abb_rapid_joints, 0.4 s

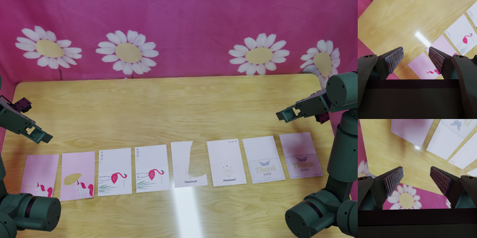R joints -64 112 -105 122 -15 -129 -15, 472 -316 112, 34 15 -93, -41 91 0, 61. L joints -127 -100 97 -108 -4 135 30, 473 374 114, 15 -14 -98, -69 -72 0, 60. Camera 54 36 929, 46 -4 -89, -10 -100 0
T_ROB_R: MoveAbsJ [-64.4,112.2,-105.4,121.8,-15.0,-129.5,-14.6], vmax, fine, tool0;
T_ROB_R: g_MoveTo 60.8;
T_ROB_L: MoveAbsJ [-126.6,-99.9,96.9,-108.0,-3.9,135.5,29.6], vmax, fine, tool0;
T_ROB_L: g_MoveTo 59.7;

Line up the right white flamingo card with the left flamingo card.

Stop;
